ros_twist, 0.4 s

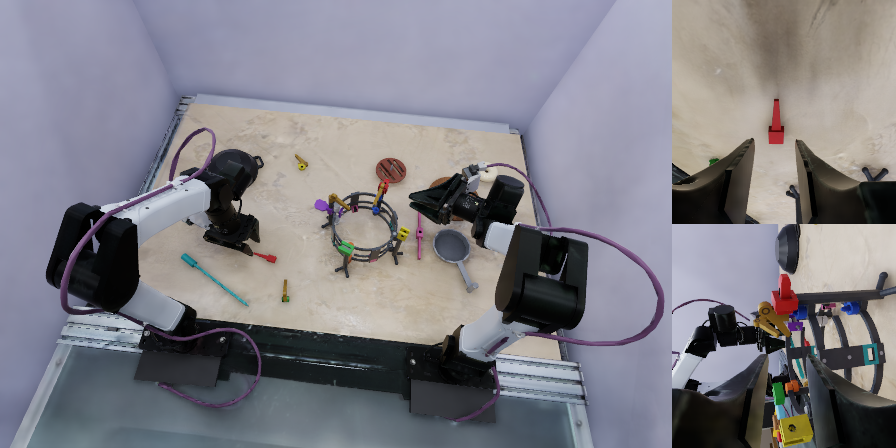R 354 -199 148, 51 83 -21, -2 -23 -97, 31. L 228 197 54, -1 -1 -100, 98 -21 0, 34. Camera -118 -37 864, 47 3 -88, 10 -99 2

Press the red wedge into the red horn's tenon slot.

right_twist: {linear: {x: 0.000, y: 0.000, z: 0.000}, angular: {x: 0.00, y: 0.00, z: 0.00}}
right_gripper: {position: 0.032}
left_twist: {linear: {x: -0.006, y: -0.018, z: -0.048}, angular: {x: -0.08, y: 0.02, z: -0.02}}
left_gripper: {position: 0.034}
